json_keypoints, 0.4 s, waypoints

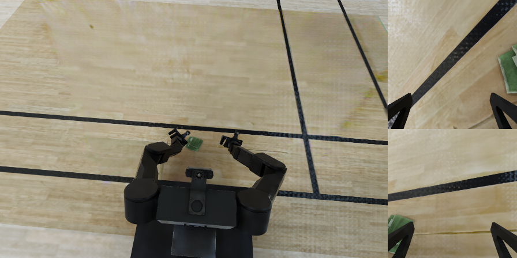R 550 -196 152, 76 14 -63, -4 -96 -27, 99. L 580 165 93, 79 5 -61, -43 -66 -61, 99. Camera -117 9 1459, 48 3 -88, 9 -100 1
{"right": {"points": [458.5, -213.1, 227.8, 552.2, -138.5, 167.7, 547.2, -253.2, 135.7]}, "left": {"points": [484.6, 159.7, 165.4, 554.4, 126.1, 56.1, 605.4, 204.8, 129.2]}}

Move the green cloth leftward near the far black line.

{"right": {"points": [459.5, -214.7, 227.9, 552.4, -139.0, 168.1, 548.5, -253.6, 135.7]}, "left": {"points": [487.8, 142.6, 154.6, 554.9, 109.7, 43.5, 612.8, 177.8, 121.8]}}
